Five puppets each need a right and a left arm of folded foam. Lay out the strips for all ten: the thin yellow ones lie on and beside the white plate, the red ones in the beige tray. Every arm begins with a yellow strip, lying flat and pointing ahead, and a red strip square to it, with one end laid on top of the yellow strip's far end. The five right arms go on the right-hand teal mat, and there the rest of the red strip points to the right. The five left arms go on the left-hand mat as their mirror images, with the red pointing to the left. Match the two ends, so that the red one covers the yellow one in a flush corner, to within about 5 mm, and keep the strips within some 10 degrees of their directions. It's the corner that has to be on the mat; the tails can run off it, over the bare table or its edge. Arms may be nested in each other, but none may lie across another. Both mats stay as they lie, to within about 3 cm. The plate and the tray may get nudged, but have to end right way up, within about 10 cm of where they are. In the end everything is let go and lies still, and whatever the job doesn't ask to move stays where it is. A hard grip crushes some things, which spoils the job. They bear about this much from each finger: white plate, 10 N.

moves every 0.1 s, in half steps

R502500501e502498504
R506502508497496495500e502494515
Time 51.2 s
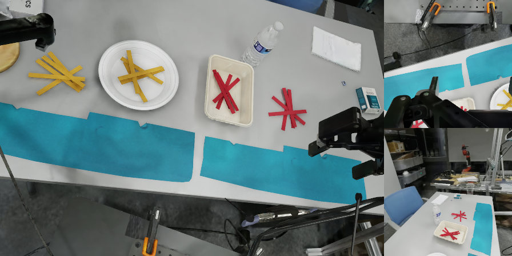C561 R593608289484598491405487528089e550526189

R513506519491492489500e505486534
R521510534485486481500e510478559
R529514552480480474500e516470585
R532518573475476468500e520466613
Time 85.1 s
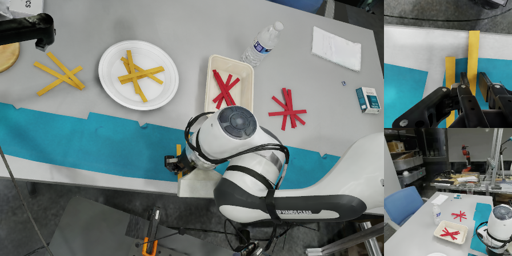C561 R564714311499600500400499494021e616561259

R503456500
R499412504500494497500
R498376506500488497500
R484366518500482494506
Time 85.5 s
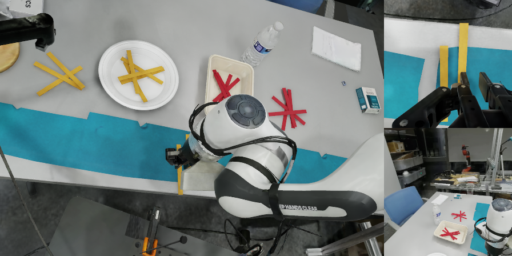C561 R561703314496600500400496492022e614554255

R472372526501478493506
R460404534499476492505
R450434542499478492500
R467466532500484494500
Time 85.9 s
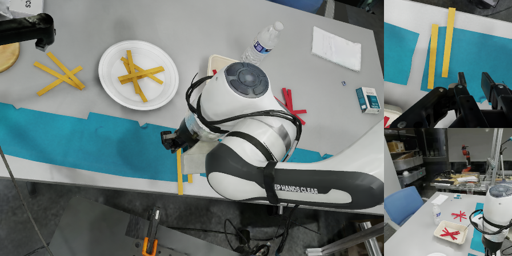C561 R554689318498600500402498481027e606543251

R459484541498486496500
R453494554500486497500
R439496569500484497500
R426498579500482500500
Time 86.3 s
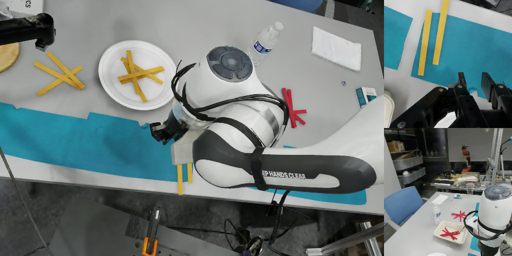C561 R547687323501600501404501474027e603543256

R420502579499482502500
R420506579499484502500
R422510578497484503500
R423512579496484502500
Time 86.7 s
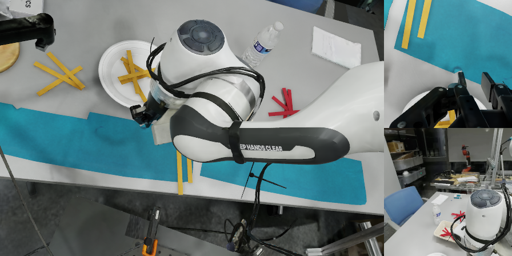C561 R536685333501600502406501465027e600548265

R423514579496484502500
R422514578496484502500
R420514576496484502500
R421516575496484502500
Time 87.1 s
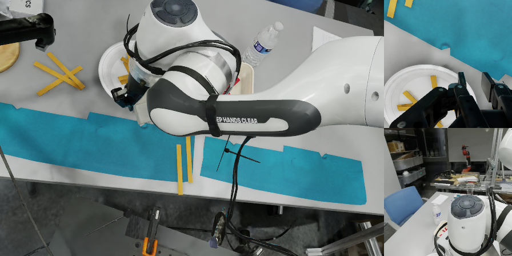C561 R525685342501600502410501457027e596553274

R421516575496484502500
R421518575496484502500
R421518575496484502500
R421518575494484500500
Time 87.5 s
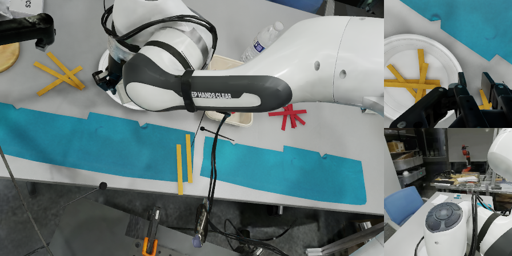C561 R514685351500600502414501449027e591559282

R421518575494484500500
R421520575496484499500
R421520575496484499500
R421522572496484499500
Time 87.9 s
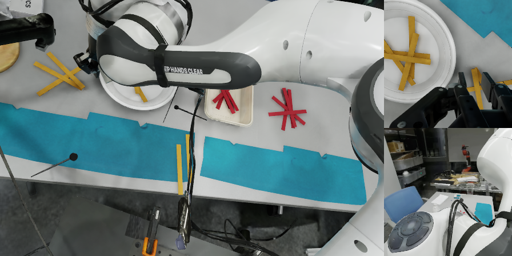C561 R503684361500600502419501441027e584566289

R421522572496484499500
R423524570496484499500
R427524569496484499500
R433526564494486498500
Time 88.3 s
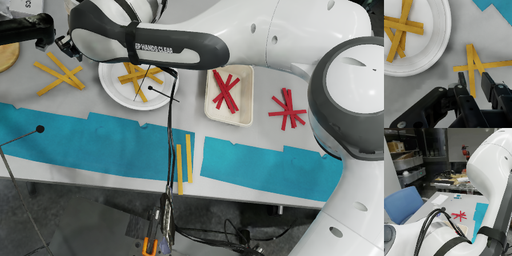C561 R492684370499600502425501434027e575572294

R445526553494490498500
R455526546494492498500
R463526537494496498500
R470524532496496499500
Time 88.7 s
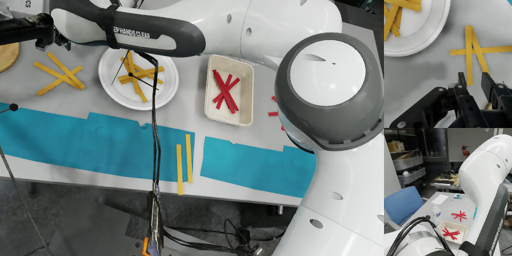C561 R486684376499600502428500431027e569577298

R475524526
R479524521
R486524517495500496500
R484524515495500496500
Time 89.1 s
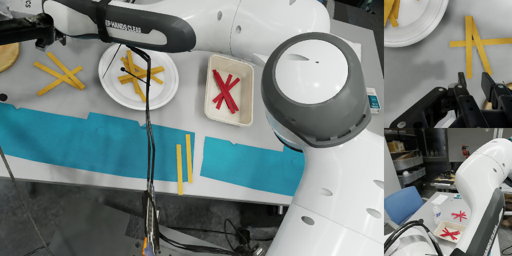C561 R483685379498600502428500430027e566580299

R484522515495500496500
R484522515495500496500
R487524512495500496500
R491524508495500496500
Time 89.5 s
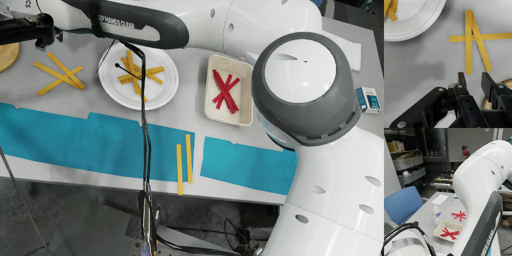C561 R481684380498600501428500430027e564581299

R496524505495500496500
R499524502497500495500
R500524500497500495500
R499520502
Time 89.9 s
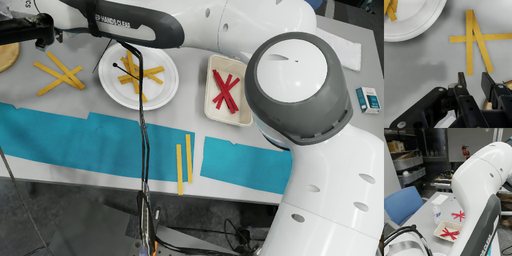C561 R481686381499600500428500430027e562582300

R497512500
R499506502
hold
hold
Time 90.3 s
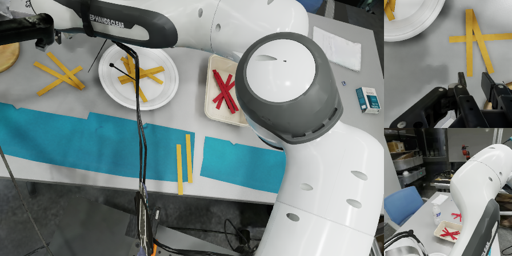C561 R480688381500600500428500430027e560583300

hold
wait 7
R500518494
R497538492500498500500
R492564488500494500500
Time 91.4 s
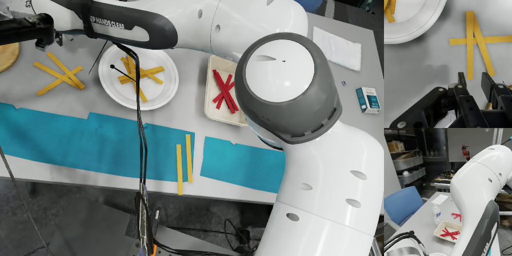C561 R481690380501600499429500430027e560584300

R485584490502492501500
R480594496503492503500
R479592503505492504500
R479572511507494504500
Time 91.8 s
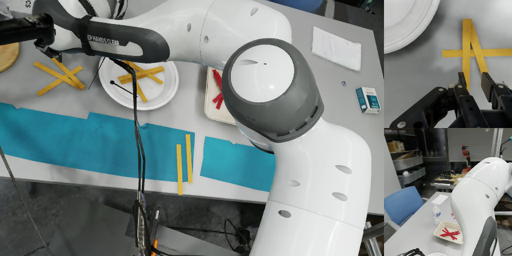C561 R481703376502600496431498428027e559590301

R481560518507496504500
R483548522509496502500
R485542524509496502500
R485538524509498502500
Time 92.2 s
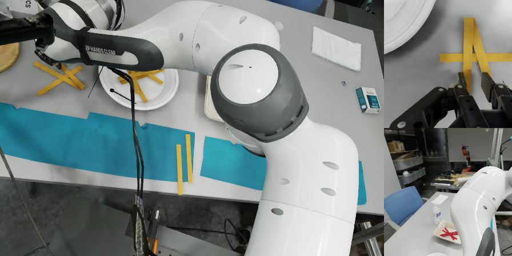C561 R480709376501600496432498427027e558594302

R484534521509498502500
R484526521509498502500
R486524519509498502500
R487524521509498502500
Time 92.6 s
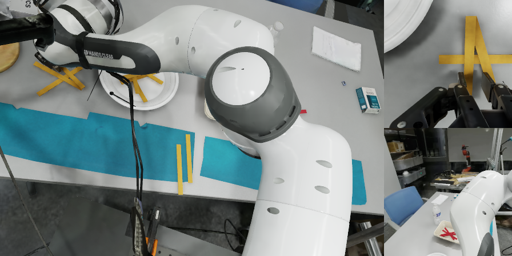C561 R480713376501600496432498426027e557596302

R487520521509498502500
R486518519507498504500
R486516519507498504500
R486514519509500502500
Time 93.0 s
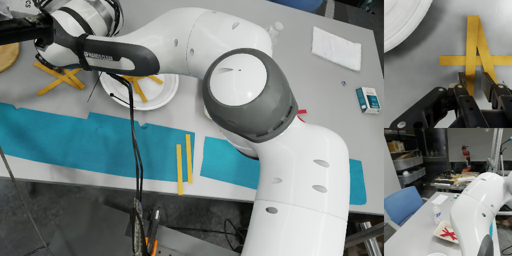C561 R480714376501600496432498426027e557597302

R487512518509500502500
R487512518507500501500
R487512518507500501500
R487512518507500501500
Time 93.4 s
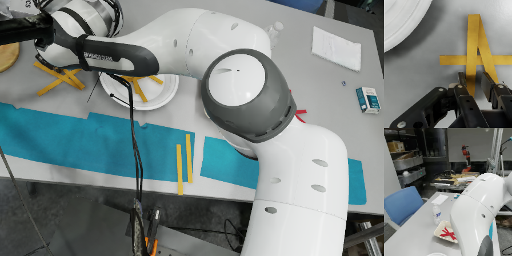C561 R480715376501600496432498426027e556598302

R486512517507498501500
R487512515507498501500
R488510516507498501500
R488510516507500501500
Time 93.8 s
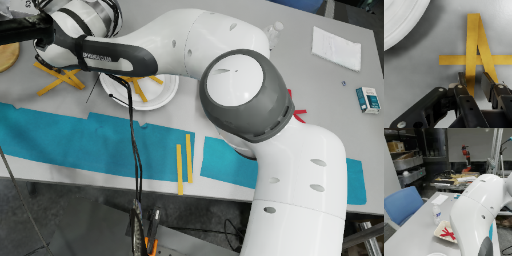C561 R480715376501600497433498426027e556598302

R488508516507500501500
R488508514506500502500
R492506509
R496504505
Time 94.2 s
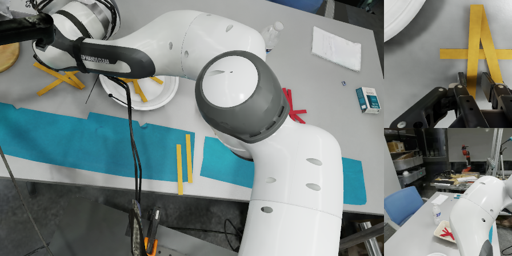C561 R478716378500600499433499426027e555599302

hold
hold
hold
hold
R501500498500502500473
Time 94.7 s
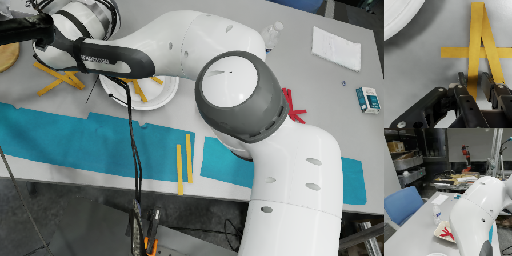C561 R478716379500600500433500426026e555600302

R501502498500500500473
R500502497500500500476
R498502496500500500486
R498502496500500500489
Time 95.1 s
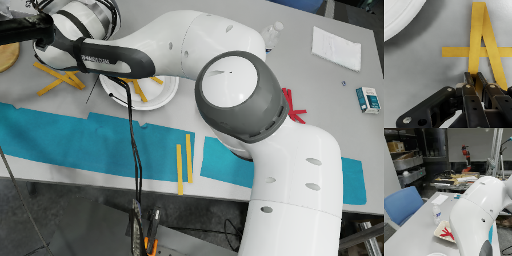C561 R478716379500600500433500426011e555599302

R498502496500500500489
R498502496500500500489
R498502496
R498502496
R498502496
R498502496
R500502494
R500502494
R500502494
R500502494
R500502494
R500502494
R500480494
R500460494
R512428484500506500490
R525396474498514499490
R551398457498522499490
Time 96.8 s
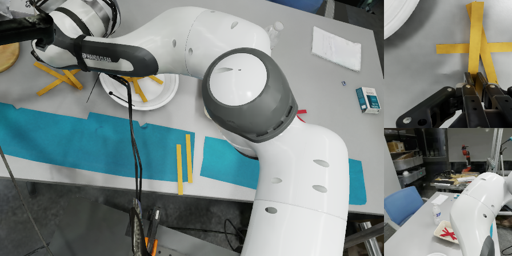C561 R477711378499600501429499429011e558596302

R571412440498526496490
R586440423497528497490
R586460413497530497490
R585470412498530499490
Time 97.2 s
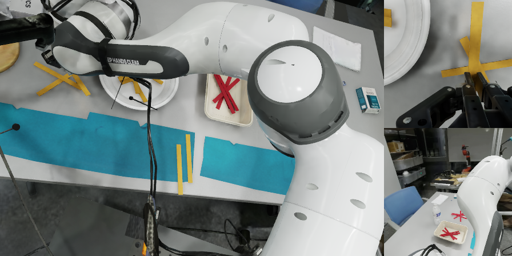C561 R486705369499600499419498441011e568586300

R582472415500530497490
R583472421501528496490
R583472424502528494490
R583472426502528494490
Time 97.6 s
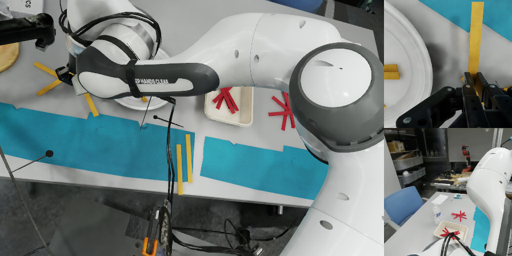C561 R495705359498600498412497453011e577580297

R583470429502528494490
R583470429505528494490
R583470432505528494490
R583472432505530494490
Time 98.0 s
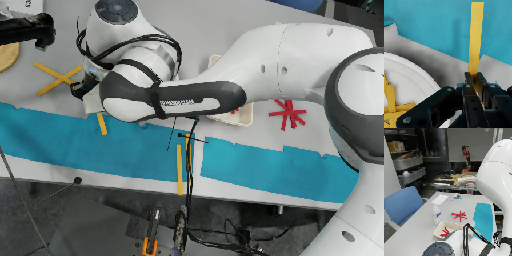C561 R504705349497600498406497467011e585573292

R583472432504530493490
R582476434504530493490
R581480435505528494490
R575494441505526494490
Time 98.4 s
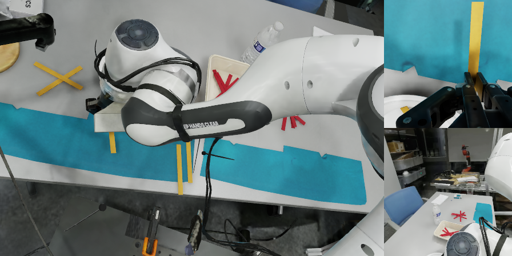C561 R515705337498600498401498485011e590566286

R568504450504522495490
R554506462504518495490
R538510480504510495490
R524510494504506495490
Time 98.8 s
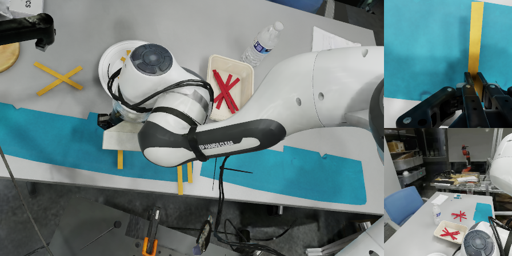C561 R522709330498600498400498494011e593564283

R517510505504502495490
R512510508505500497490
R505512510
R502508510
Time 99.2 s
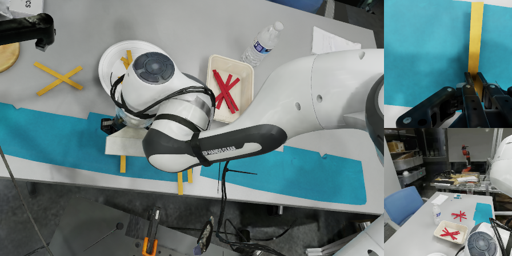C561 R524712329499600498400499495011e593565284

R501508511
R500508516
R500510518
R499508520
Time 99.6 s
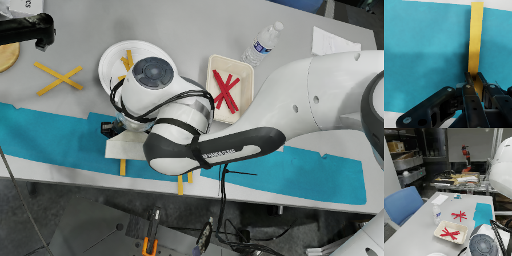C561 R524714327499600498400499495011e593566285

R497504521
R497500521
R499496523
R499496523
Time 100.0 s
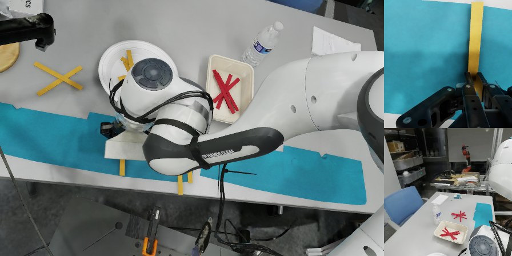C561 R524715328499600499400499495011e593567285

R499496520
R499496513
R500498506
hold
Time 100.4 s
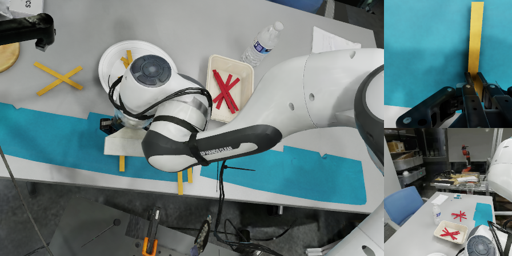C561 R524714330499600500400499494011e592567286

hold
hold
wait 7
R503500497498500499514
R503498497498500499510
